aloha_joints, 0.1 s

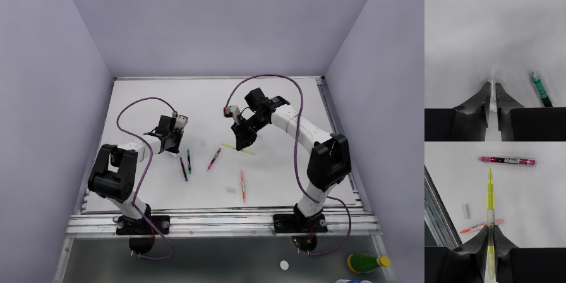R joints 27 101 85 -59 -36 -28, 272 -68 138, -10 61 -79, 85 -37 -39, 8. L joints -17 93 46 -10 2 3, 336 198 18, 51 -19 -84, -35 -94 0, 9. Camera -167 45 951, 49 -1 -87, -1 -100 0
[-0.303, 1.618, 0.811, -0.180, 0.030, 0.049, 0.10, 0.471, 1.766, 1.479, -1.025, -0.623, -0.494, 0.10]

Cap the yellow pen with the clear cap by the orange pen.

[-0.308, 1.615, 0.834, -0.172, 0.025, 0.044, 0.00, 0.471, 1.766, 1.479, -1.025, -0.623, -0.494, 0.00]
